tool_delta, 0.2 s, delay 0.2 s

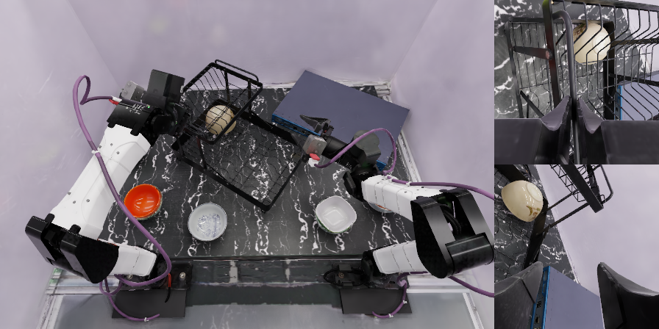R 133 622 492, -84 -4 54, 34 -81 47, 56. L -193 569 483, -22 68 70, 50 -54 68, 6. Camera 850, -2 86 51, 100 2 0

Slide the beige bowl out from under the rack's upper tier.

R500500500500500500499 L490487509507499497494
